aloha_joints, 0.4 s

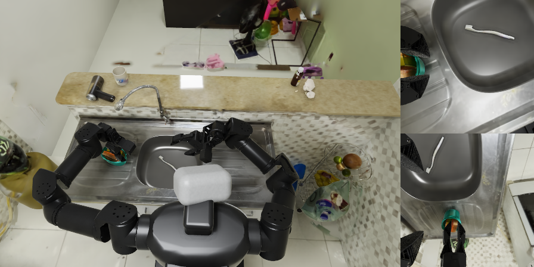R joints -60 -24 55 -91 18 -34 64, 432 124 324, 0 76 -65, 6 65 76, 92. L joints -63 76 -67 -94 -4 -9 -79, 444 397 213, 3 -13 -99, -89 45 -9, 28. Camera -172 -10 1349, 57 2 -82, 4 -100 0
[-1.106, 1.330, -1.164, -1.647, -0.073, -0.154, -1.381, 0.30, -1.042, -0.423, 0.960, -1.591, 0.312, -0.587, 1.109, 1.00]

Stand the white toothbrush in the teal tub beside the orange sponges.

[-0.973, 1.075, -1.102, -1.589, -0.202, -0.139, -1.345, 0.32, -1.042, -0.423, 0.960, -1.591, 0.312, -0.587, 1.109, 1.00]
